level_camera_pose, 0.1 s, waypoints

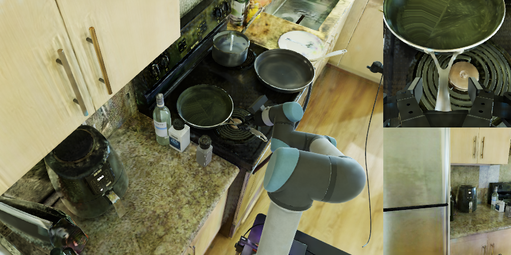R 232 1116 887, -50 75 43, 66 0 75, 54. Camera 1273, 0 79 61, 100 0 0
R558779472450575543566500575054

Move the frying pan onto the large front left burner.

R556784473451576542566501575041
